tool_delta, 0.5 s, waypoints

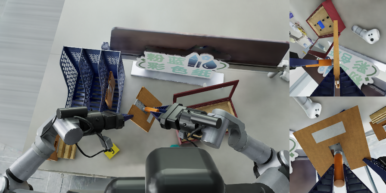R 31 1005 285, -68 65 34, -62 -26 -74, 18. L -62 1008 265, 73 64 24, -68 64 35, 10. Camera 1255, 0 94 33, 100 0 0

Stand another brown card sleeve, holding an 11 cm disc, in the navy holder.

R508496500500500500482 L500500500500500500490
